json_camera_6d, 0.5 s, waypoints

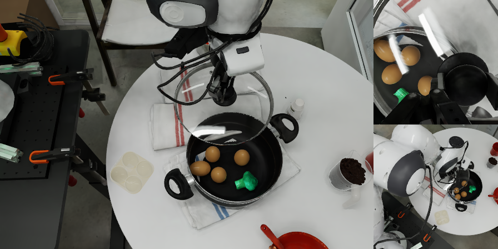R 89 -79 655, 3 46 89, 53 -76 38, 46. Camera 765, -2 -46 -89
{"arm": {"position": [0.089, -0.079, 0.655], "rotation": [-0.850, -0.453, 0.269, 0.525, -0.763, 0.376], "gripper": 0.046}}

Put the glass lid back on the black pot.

{"arm": {"position": [0.112, 0.002, 0.595], "rotation": [-0.848, -0.461, 0.260, 0.529, -0.757, 0.383], "gripper": 0.005}}
